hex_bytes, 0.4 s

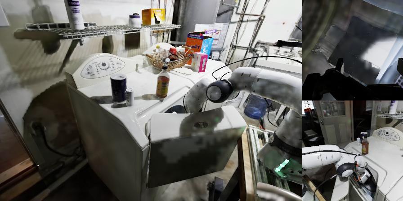R 67 885 837, -24 88 41, 93 33 -15, 83. Camera 435, 3 53 85, 100 -5 0

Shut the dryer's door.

64E7446858CF6048DC001
